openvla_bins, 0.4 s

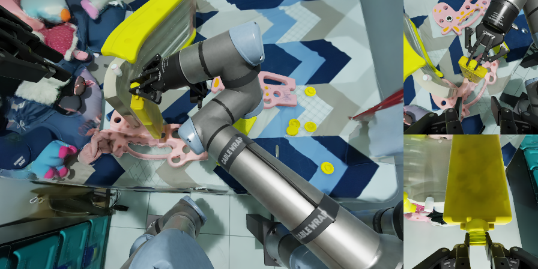R -178 -128 452, -88 13 45, -2 95 -32, 25. L -259 -125 305, 29 15 95, 51 81 -28, 48. Camera 810, -3 -30 -95

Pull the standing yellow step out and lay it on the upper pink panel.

128 128 127 128 128 128 0 128 128 128 128 128 128 140
